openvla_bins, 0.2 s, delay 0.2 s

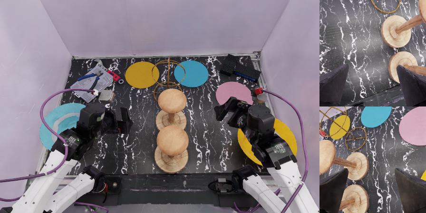R 261 15 797, -13 -58 80, 92 22 31, 86. L -155 57 817, 35 -34 87, 94 5 -35, 86. Camera 958, -2 -50 -86

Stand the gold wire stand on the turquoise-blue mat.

128 128 128 128 128 128 148 141 145 136 139 134 141 208
